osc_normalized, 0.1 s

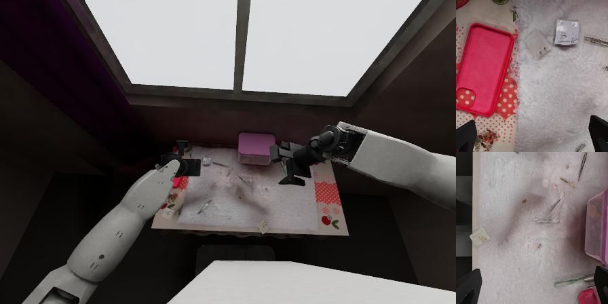R 399 -118 303, 1 42 -91, 100 -1 1, 89. L 460 232 155, 35 -1 -94, 0 -100 1, 89. Base. Head 0 62. Camera 160 60 877, 47 0 -88, 1 -100 1

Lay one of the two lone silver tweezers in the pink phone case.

[0.000, 0.000, 0.000, 0.000, 0.000, 0.000, -0.92, 0.000, 0.000, 0.000, 0.000, 0.000, 0.000, -0.93, 0.000, 0.000, 0.000, 0.000, 0.000]
